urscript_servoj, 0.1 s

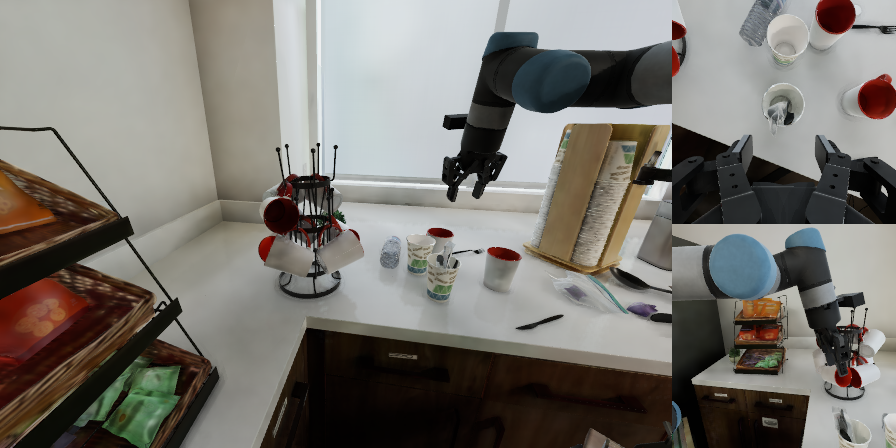R joints -227 -90 91 -106 -90 -12, 472 -316 317, 16 -19 -97, -58 -81 6, 55. Camera 277 341 475, 62 -70 -36, -74 -67 1
servoj([-3.9663, -1.5662, 1.5892, -1.8495, -1.5782, -0.2137])
rq_move(89)

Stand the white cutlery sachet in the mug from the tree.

servoj([-3.9560, -1.5032, 1.6744, -1.9890, -1.5909, -0.1634])
